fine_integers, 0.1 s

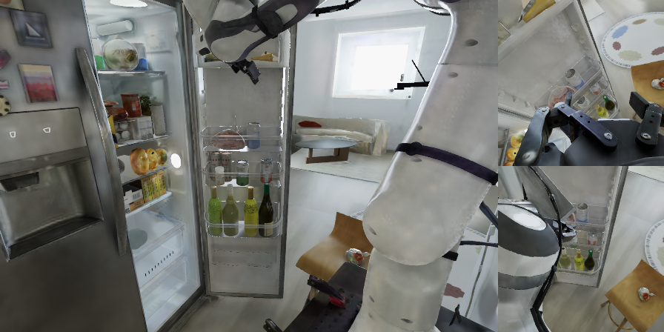R 574 -218 1406, 27 -80 -54, -92 -3 -40, 88. Camera -34 433 1384, 64 -70 -32, -74 -68 0
57424,-21840,140620,16011,-19052,12579,8780

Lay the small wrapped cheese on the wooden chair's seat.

61500,-24734,144836,17742,-16176,13595,8780
